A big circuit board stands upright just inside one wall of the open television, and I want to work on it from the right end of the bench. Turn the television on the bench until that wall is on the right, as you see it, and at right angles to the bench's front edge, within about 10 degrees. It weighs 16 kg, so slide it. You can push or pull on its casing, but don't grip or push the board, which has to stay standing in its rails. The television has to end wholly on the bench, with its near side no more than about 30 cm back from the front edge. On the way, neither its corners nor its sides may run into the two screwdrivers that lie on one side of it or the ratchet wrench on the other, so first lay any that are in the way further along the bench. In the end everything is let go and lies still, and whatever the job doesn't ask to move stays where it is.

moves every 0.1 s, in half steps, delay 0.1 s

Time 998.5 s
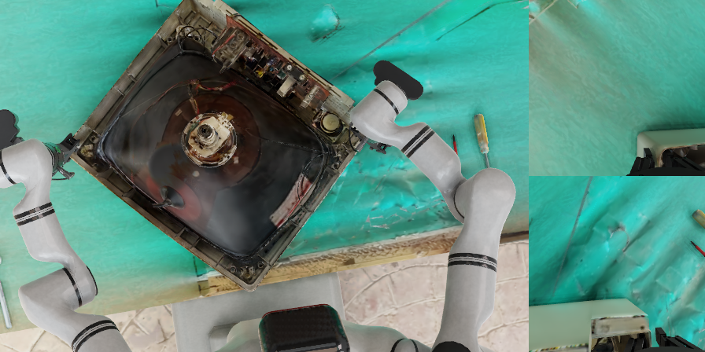C583 R584836296517598495577484438020e604745262 L427838290503599516560485578019e444762229

R564486452485506483500 L614504586521514478500e531504521
R570486448484506481500e514498497 L591496559516510482500
R575484439482506480500e519498497 L620504582521514478500e528508515
R567486451483508483500 L608506570518512481500e523506511
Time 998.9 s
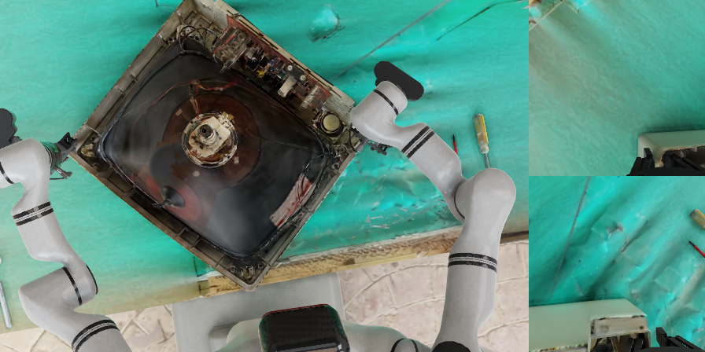C583 R584836295517598495577484438024e605745262 L428837293503598518562484577018e444762229

R564492452483508483500 L611504567517512479500e525508514
R565492450483506483500 L601498555514510480500
R570496448484506481500e515504495 L630508575519514473500e530510516
R567496451485506483500 L618506561516512476500e523506511
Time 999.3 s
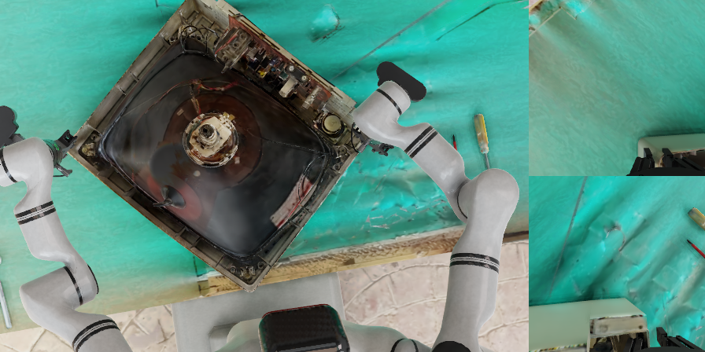C583 R585836295516599494576484437023e606745261 L427836293501598519563484576018e444762229

R565496450483506483500 L626512567517512474500e530508516
R565496450483506483500 L640522575517518474500e538510519
R573498445482508480500e510504495 L625512560514514475500e528508515
R567498449483508483500 L628514561514512475500e532510517
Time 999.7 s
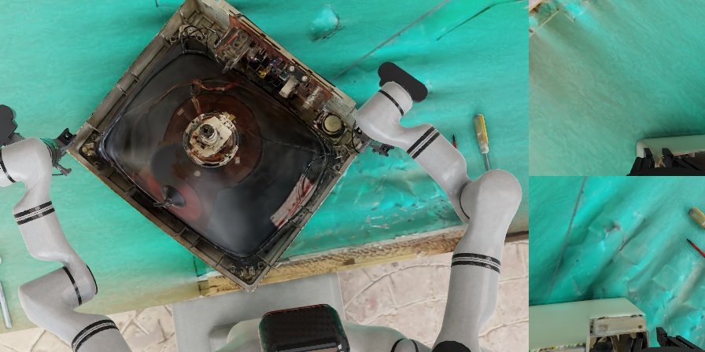C583 R585835295515599494576484437023e607745261 L427836295501598521563483576018e445762230

R567496449483506483500 L618520551509512478500
R567496449484506481500 L662534575514516469500e542512523
R565496448484506481500 L613518534506512479500
R565494448482506480500 L518520488
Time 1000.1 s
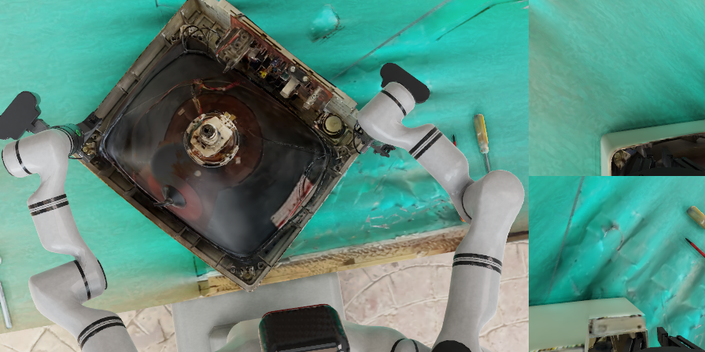C583 R585835294515599495576485436023e607745261 L444838303514596526565471570017e448762232

R566494447481508482500 L494510498
R569492445481508482500 L498510499499502504500
R570492444481508482500 L500510500
R570496442482508480500 L502512501
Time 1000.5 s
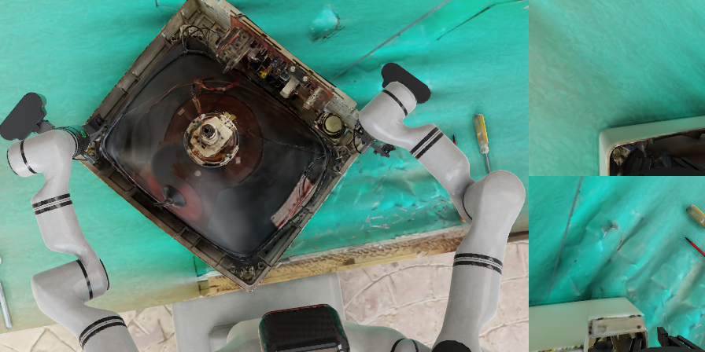C583 R585835294514599494575485436024e608745261 L444839304513596526565472570017e449763232

R573500441482508480500 L502512501
R574500439479506481500 L500510500
R574496437479506481500 L500510500499502502500
R574494437480508479500 L500510500
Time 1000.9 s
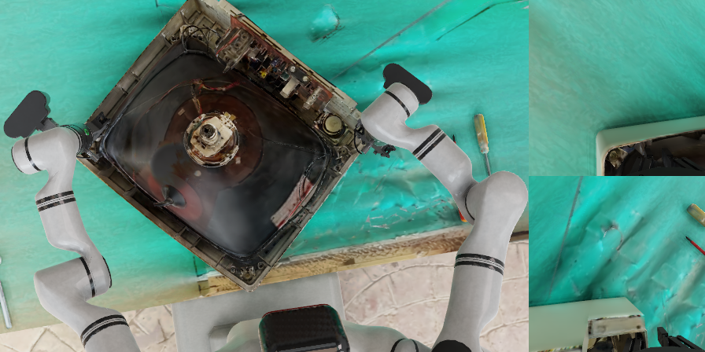C583 R585835294513599495575487435024e609745261 L445841305513596527566472570017e450762233

R575492435478508479500 L503512499499504502500
R576490433478508479500 L502512501
R577490431476508478500 L500512500
R579494430476508478500 L502510501499502502500
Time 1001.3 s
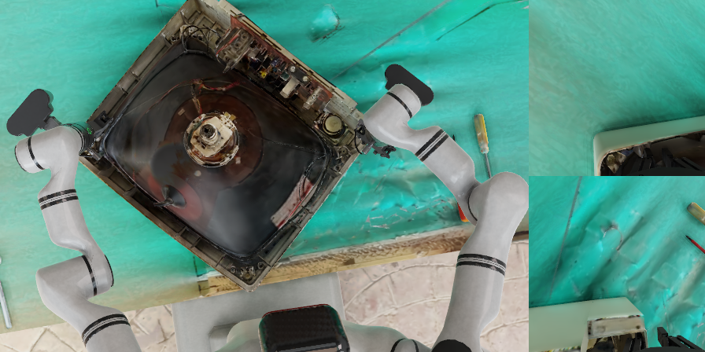C583 R585835294512599495574488434024e610745260 L446843306513595527567472569017e451762234

R580498428476508478490 L503510499
R581498426476508478490 L504512500499502502500
R581494425475508477504 L505512498
R582490423475508477500 L507512498499504502500
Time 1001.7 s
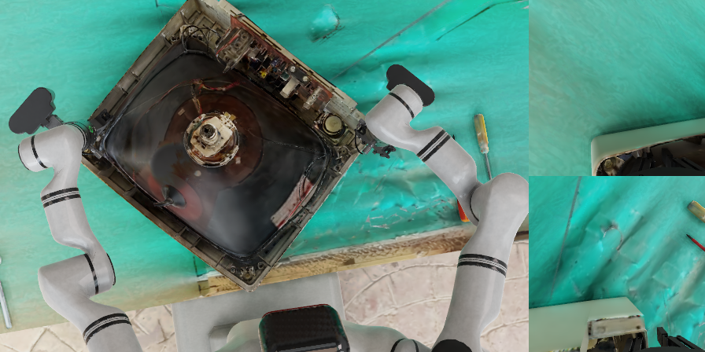C583 R585835294511599496574489434023e610745260 L446844308512595528567472568017e452762234

R585492422475508477500 L508510497
R583488421475508477500 L509508495
R583484421473508476500 L507508492
R583480421473508476500 L507508492
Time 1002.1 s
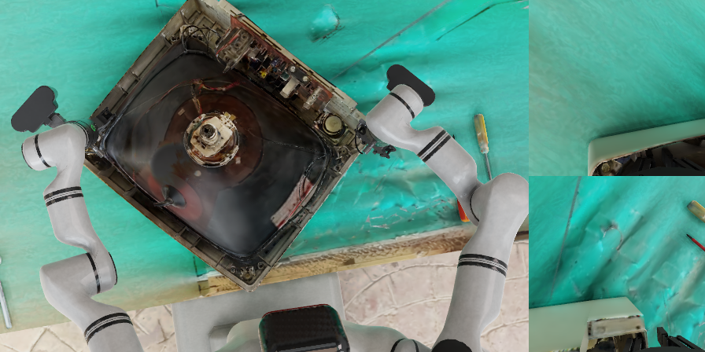C583 R585835294511599496574489434023e611745260 L446844308511595529568472568017e452762235

R576478427474508479500 L501510486495502502500
R570474431476508480500 L495512481493502502500
R564472435477508482500 L492516477493500502500
R560468440477508482500 L492516477493500502500
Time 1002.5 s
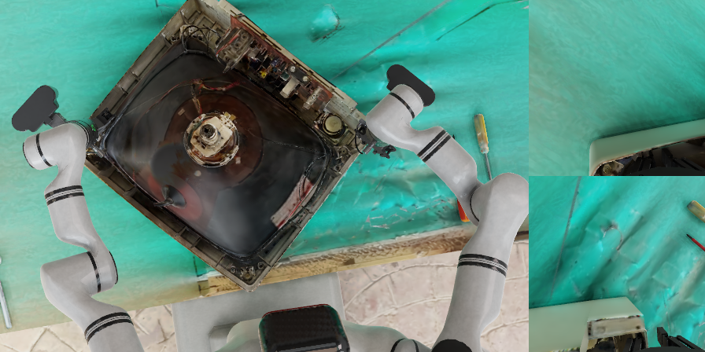C583 R585835294511599496574489434023e611745260 L445845308510596527569473568017e452761235

R555466442479508483500 L492516477493500502500
R551464447480508486500 L489518479495500502500
R546460449480506486500 L489518479494500504500
R546460449480506486500 L494514483495500502500
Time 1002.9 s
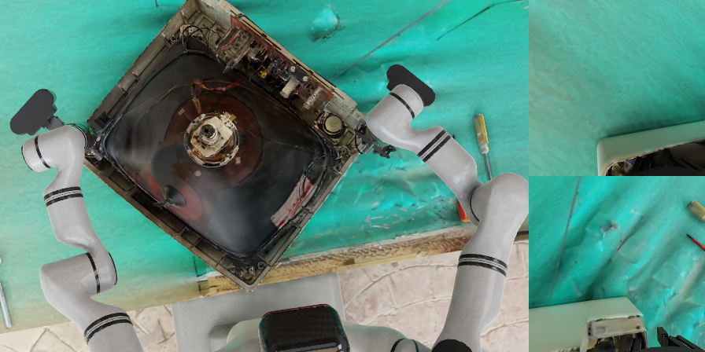C583 R585835294511599496574489434023e611745260 L444848305509596525568476569017e452762235

R545458451480506486500 L497510492
R545454451480506486500 L498510495
R545450451480506486500 L499508497
R500500500500500500500 L500500500
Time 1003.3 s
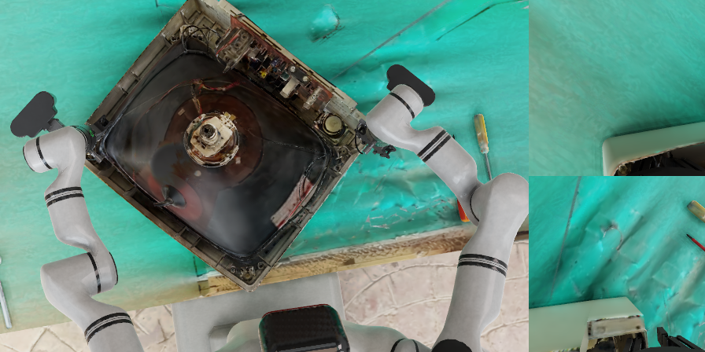C583 R585835294511599496574489434023e611745260 L443849305508597524568477569017e452761235

L500500500
R503500497
R506500496
R506500496 L500502496
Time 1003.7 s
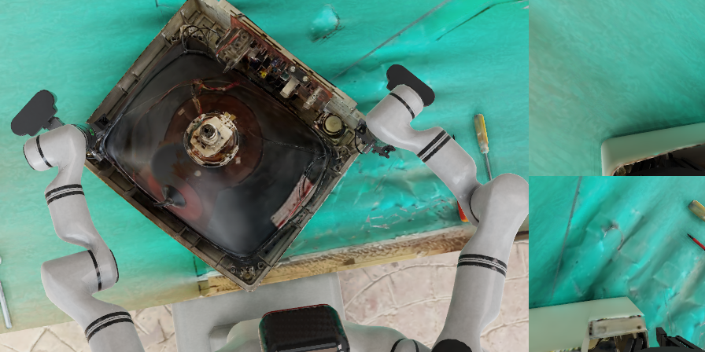C583 R585836295511599496574489433020e611746260 L443849305508597524568477569017e453760236

R506500496 L500502496
R506500496 L500502496
R506500496 L499502497
R506500496
R506500496 Le498508495
R506500496 Le498508493
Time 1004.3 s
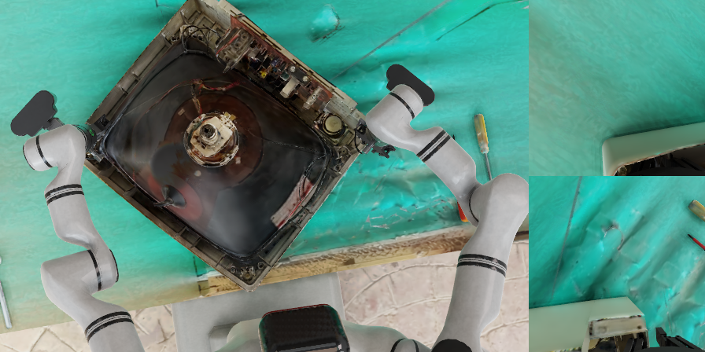C583 R585836295511599496574489433020e610746260 L443850305508597524569477569017e453760236

R506500496 Le498508493
R506500496 L500494500e497510492
R506500496 L500488500e495510491
R506500496 L498486499e495510491
R506500496 L496486499
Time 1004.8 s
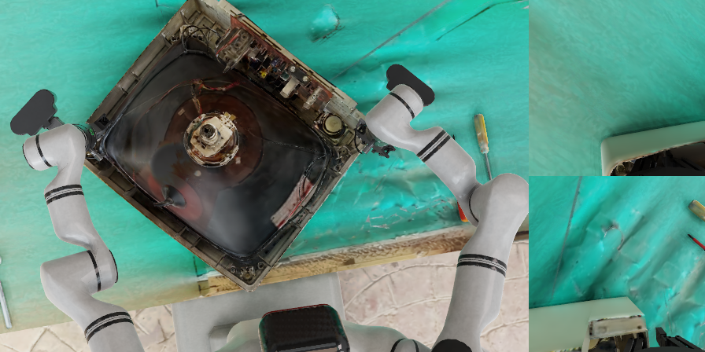C583 R585836295511599496574489433020e610746260 L444848305509597524569477569017e452760235

R506500496 L496486499
R506500496 L496486500
R506500496 L494490500
R506500496 L494490500
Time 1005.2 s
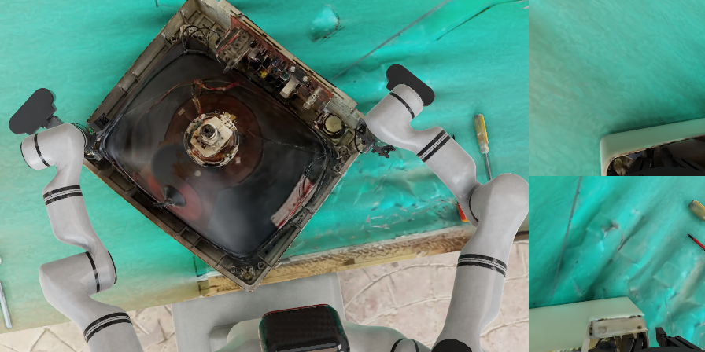C583 R585836295511599496574489433020e610746260 L444845305509597524569477569017e452761235

R506500496 L496486500
R506500496 L496486500
R506500496 L494486500
R506500496 L494486500
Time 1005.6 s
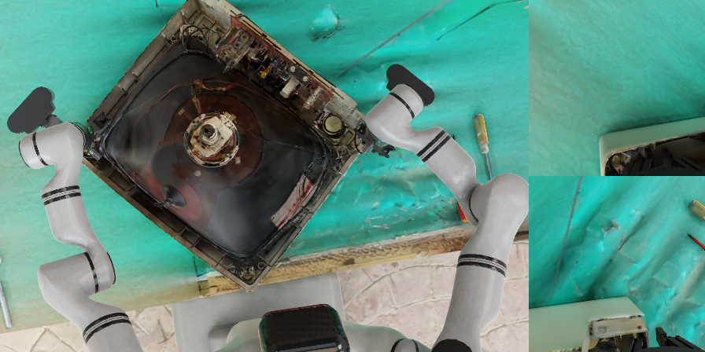C583 R585836295511599496574489433020e610746260 L444842305509597524569477569017e451761235

R506500496 L494486500
R506500496 L494490500
R506500496 L496490500
R506500496 L496486500
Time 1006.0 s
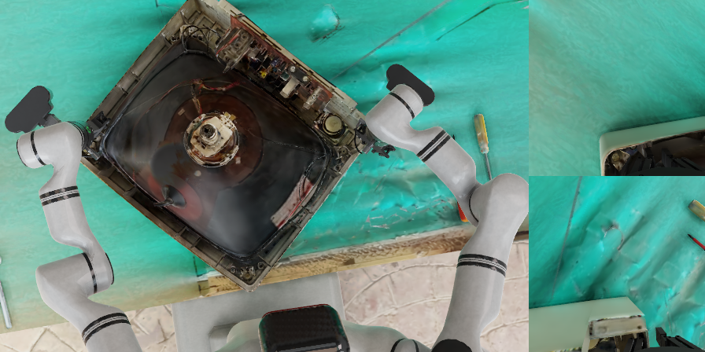C583 R585836295511599496574489433020e610746260 L444840305509597524569477569017e451760235

R506500496 L495484502
R506500496 L495484502
R506500496 L497484503
R506500496 L497482503
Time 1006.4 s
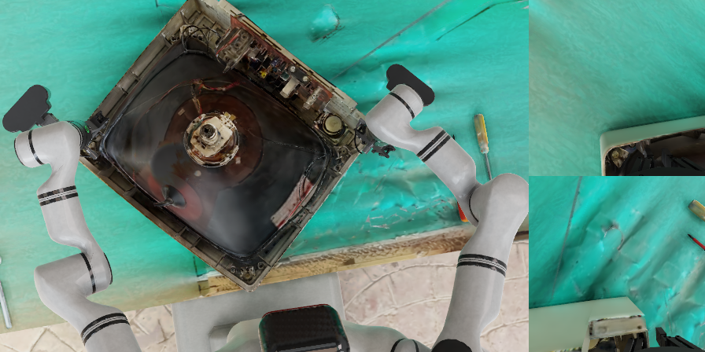C583 R585836295511599496574489433020e610746260 L443837304509597523569477569017e450760235

R506500496 L497488503
R506500496 L499488504
R506500496 L499486502
R506500496 L497482503
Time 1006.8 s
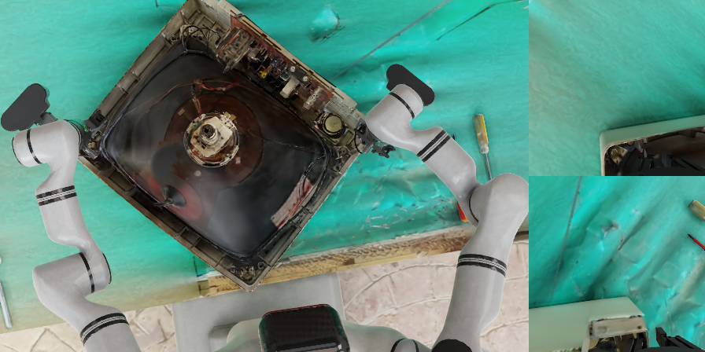C583 R585836295511599496574489433020e610746260 L444835304509597523569477569017e450759235

R506500496 L497482503
R506500496 L497482503
R506500496 L499484504
R506500496 L497488503
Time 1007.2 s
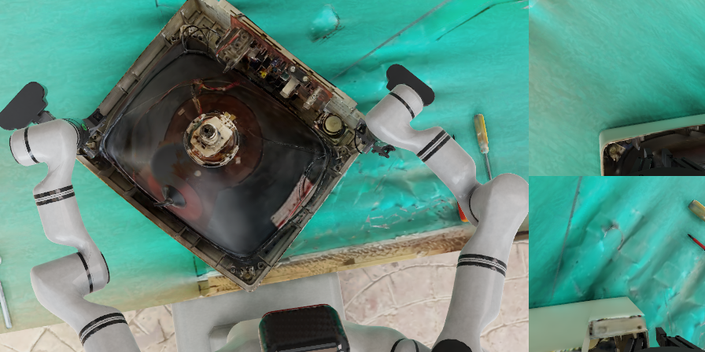C583 R585836295511599496574489433020e610746260 L443832304509597523569477569017e449758235

R506500496 L496488500
R506500496 L493486495
R506500496 L492488493500496500500
R506500496 L492490493
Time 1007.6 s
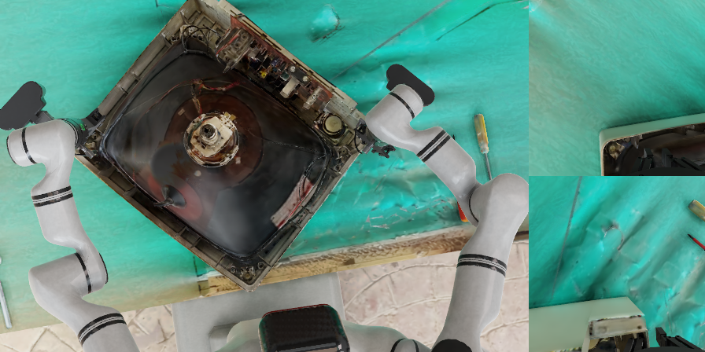C583 R585836295511599496574489433020e610746260 L443829304509597524568477569017e449758235

R506500496 L492488493
R506500496 L491488494499498502500
R506500496 L490494492497498501505
R506500496 L489498489497498501505
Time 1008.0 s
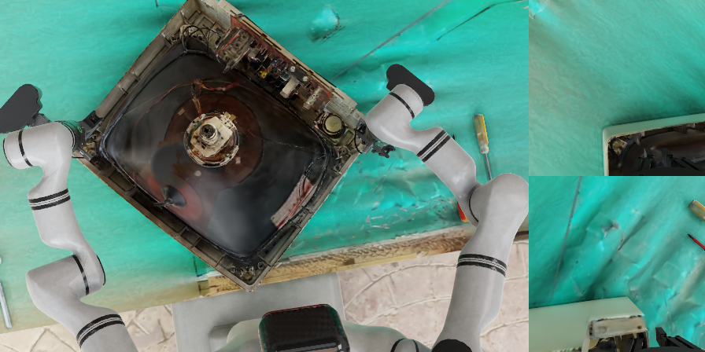C583 R585836295511599496574489433020e610746260 L442827302508597523568478570018e448759234

R506500496 L488500487
R506500496 L488500487497496501500
R506500496 L490500487
R506500496 L489498489497496501500
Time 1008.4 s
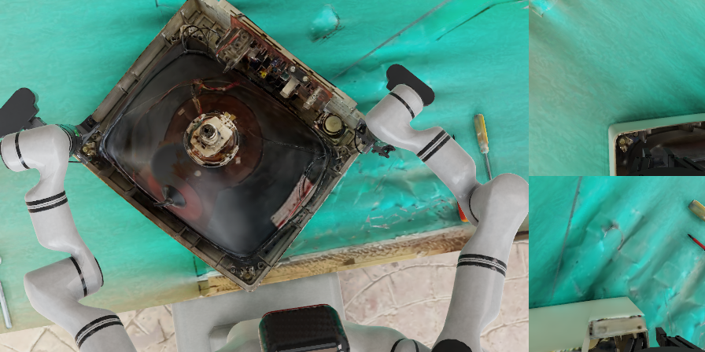C583 R585836295511599496574489433020e610746260 L441827300508597521567479571021e447759233

R506500496 L488500487
R506500496 L488498491
R506500496 L489500489497498501500
R506500496 L489498489
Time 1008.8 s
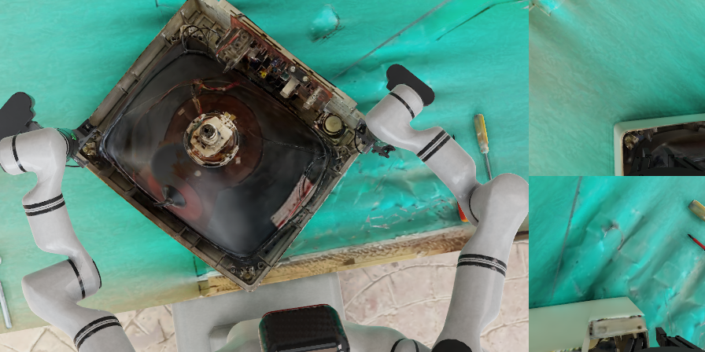C583 R585836295511599496574489433020e610746260 L439827297507598520566481573021e446759232

R506500496 L488500487497496501500
R506500496 L488500487
R506500496 L488498487497496501500
R506500496 L487498489
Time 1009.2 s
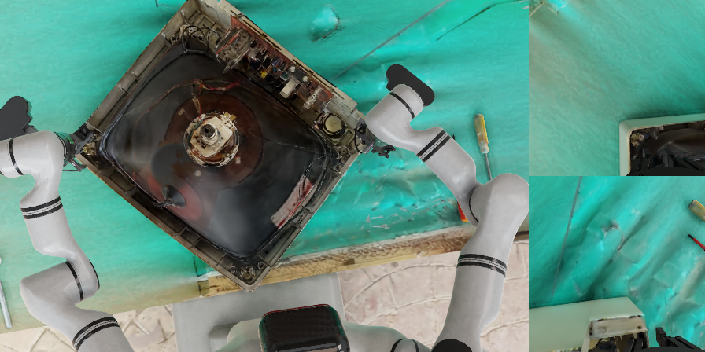C583 R585836295511599496574489433020e610746260 L438827294507598518565482574021e445760231

R506500496 L487498489497498501500
R506500496 L489500489
R506500496 L491500490497498501507
R506500496 L489500489497496501507
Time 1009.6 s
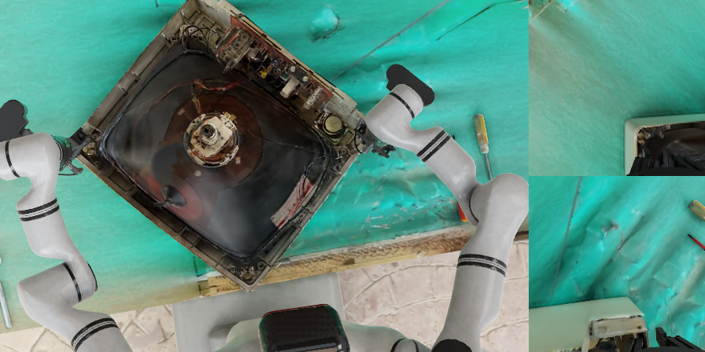C583 R585836295511599496574489433020e610746260 L436827292506598516564484575024e444760231

R506500496 L487498489
R506500496 L488500487497496501500
R506500496 L488500487
R506500496 L488500487497498501500
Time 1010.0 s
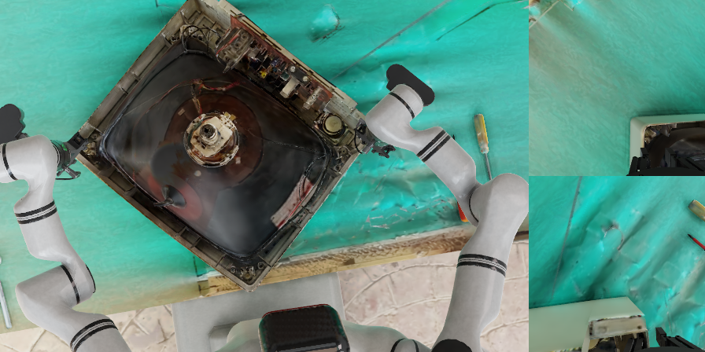C583 R585836295511599496574489433020e610746260 L435827290506599515563485576028e443760230

R506500496 L488500487
R506500496 L490498492499498502500
R506500496 L493498495
R506500496 L496498500
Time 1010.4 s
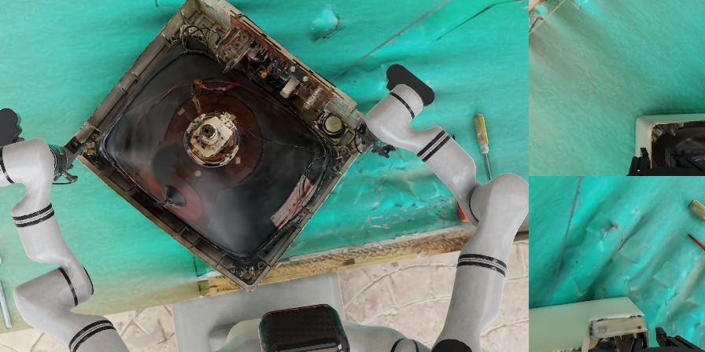C583 R585836295511599496574489433020e610746260 L434827288505599514562486577028e443760229

R506500496 L496500500
R506500496 L496500500
R506500496 L496500500
R506500496
R506500496
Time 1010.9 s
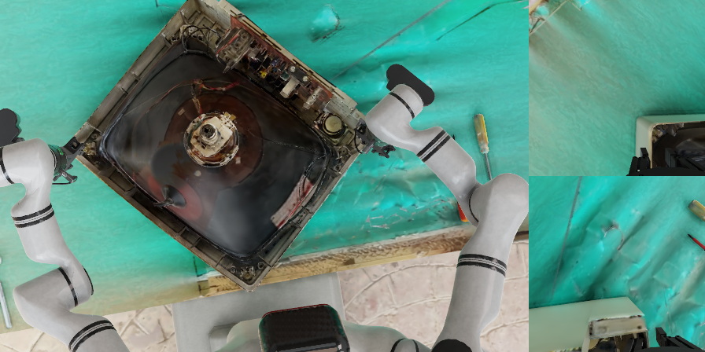C583 R585836295511599496574489433020e610746260 L433827288505599514562486577028e443761229

R506500496
R506500496
R506500496 L500522504
R506500496 L503542510
R506500496 L507546505497500501500
R506500496 L506540502
R506500496 L505522504
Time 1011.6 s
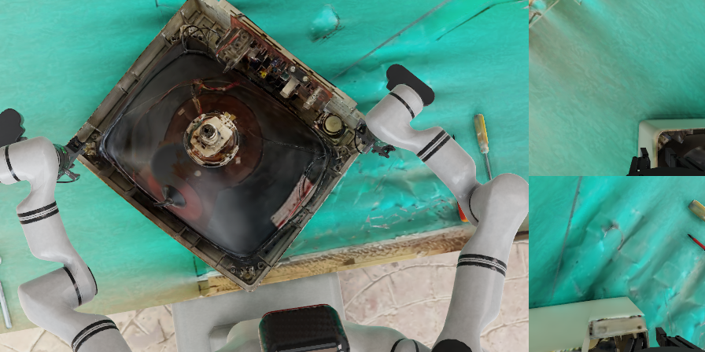C583 R585836295511599496574489433020e610746260 L433835289504599513561487578028e444762229

R506500496 L504518501
R506500496 L502520501
R506500496 L503520499
R506500496 L504516500500502500495
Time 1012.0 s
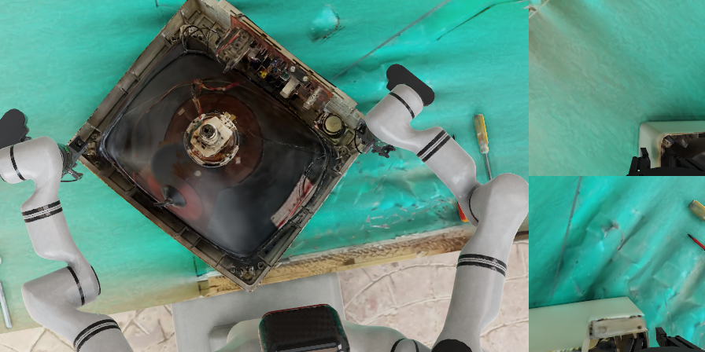C583 R585836295511599496574489433020e610746260 L433838289504599513561487578028e445763230

R506500496 L507514505500502500495
R506500496 L509514506
R506500496 L507508505
R506500496 L507506505500502500494
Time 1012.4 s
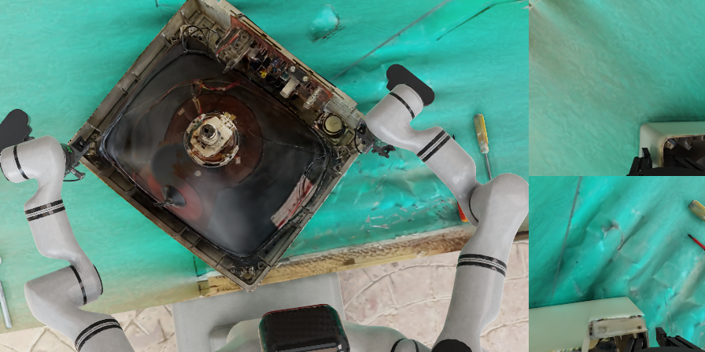C583 R585836295511599496574489433020e610746260 L434841290504599513561487578023e446763230

R506500496 L508508507500502500494
R506500496 L510506508
R506500496 L510502508
R506500496 L510500508
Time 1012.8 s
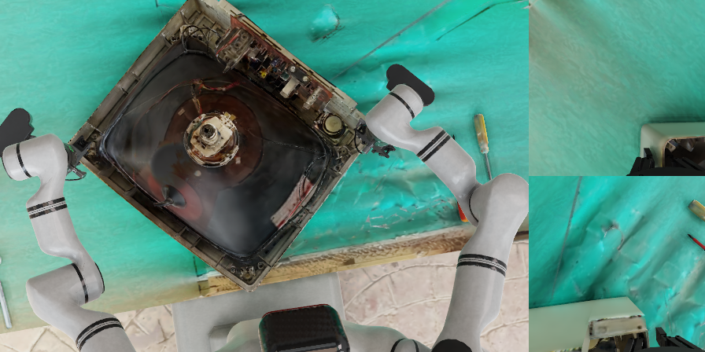C583 R585836295511599496574489433020e609746260 L434842290503599512561488578018e447763231

R506500496 L510500508
R506500496 L510500508
R506500496 L510500508
R506500496 L510500508
R506500496 L510500508
R506500496 L510500508
R497502503498496495500 L510500508
R487506510497492490500 L510498508
R488506508498490488500 L510498508
R490506505497490490500 L510498508
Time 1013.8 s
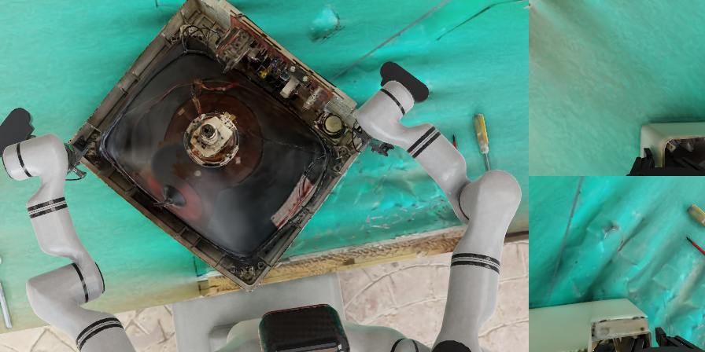C583 R584836295517598494576483437018e605746261 L434842290503599512562488578018e447763231

R516502491495494490500 L518492520506502496500
R536502475493500491500 L524488531509504493500
R543504472493504491500 L535484542512504492500
R554502466490504487500 L545480554516504491500
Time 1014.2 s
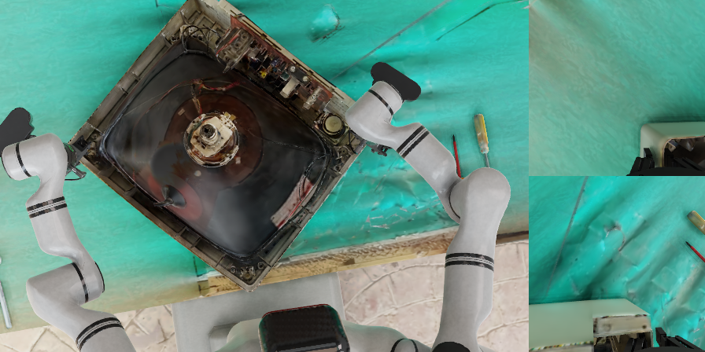C583 R585837295520598494577481439020e603746262 L434842290504599512562488578020e447763231

R557502464489504485500 L546480557517504490500
R560502461487506484500 L550478558518504488507
R558502461487506484500 L550478558517504490500
R558498463489504485500 L548478558517504490500
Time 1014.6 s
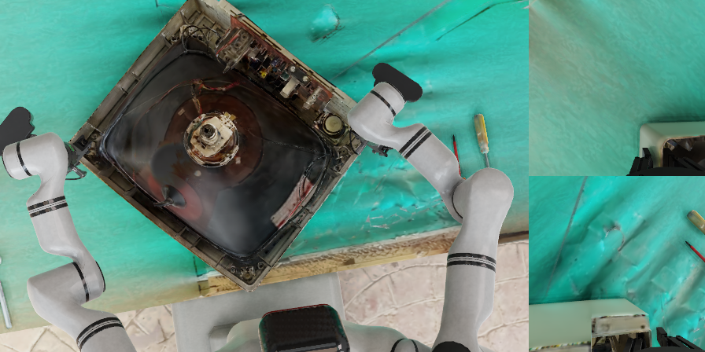C583 R585836295519598494577481439022e604746262 L434842291504599512562488577022e447763231

R556494462489504485500 L550476558517504490500
R555494464487506484500 L548476558517504490500
R554498466487506484500 L551474561519506490500e510498508
R555498464489504485500 L548476558516506491500
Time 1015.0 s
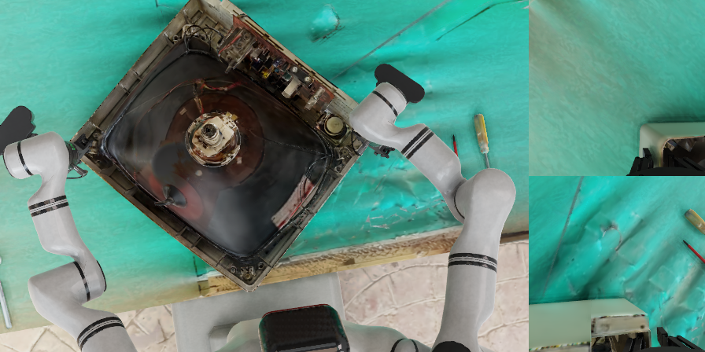C583 R586836294519598493576481438023e605746262 L435842291503599513562488577022e448763231

R555498464489504485500 L548476558517506490500
R556500462488506487500 L548476558517506490500
R556504462488506487500 L547474555517504490500
R553502463488506487500 L547478555516504491500
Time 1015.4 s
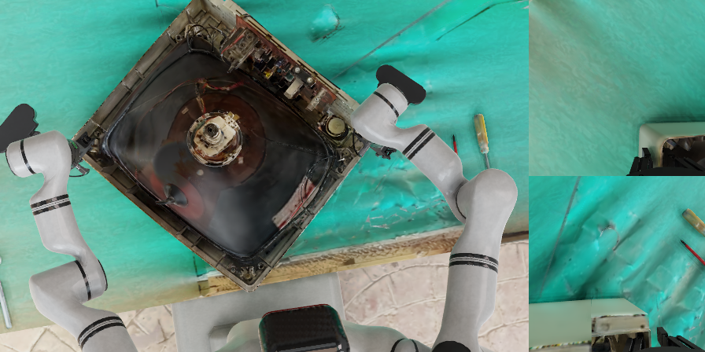C583 R587836293519598493576480438023e605746261 L436841292504599513563487576023e448762232

R553502463488506487500 L547482555516506491500
R562506458487506484500e513512494 L547486555516506491500
R557506460488506487500 L546482557516506491500
R555500459486506486500 L548478558516506491500
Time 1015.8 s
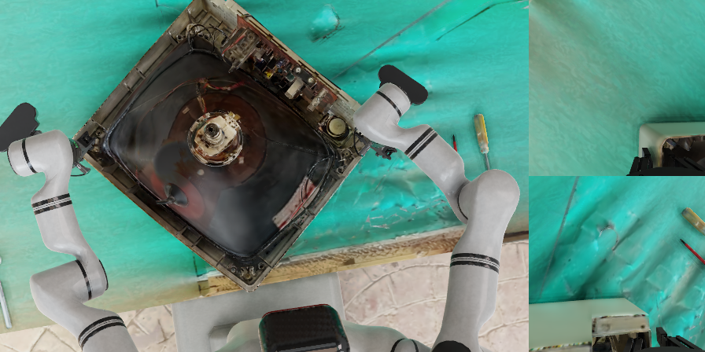C583 R587836293519598493576481438021e606746261 L436841293503599513564488576023e448762232

R555494459486506486500 L549474556519506490500
R555490459487506484500 L550472558519506490500
R555494459487506484500 L553470562520506488500
R555498459486506486500 L550474558517506490500
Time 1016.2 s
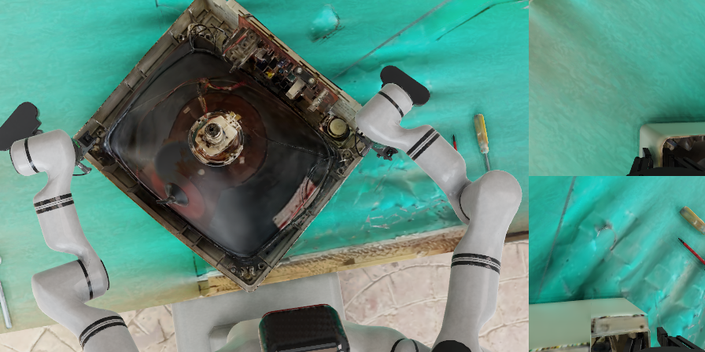C583 R587836292519598492575481437023e607746261 L436841293503599514565488575022e449763232

R552496460486506486500 L555472562520506488500e507494509
R553496459486506486500 L552476559517506490500
R554494457486506486500 L568468578522508487500e511494511
R555498457486504486500 L554474560517506490500
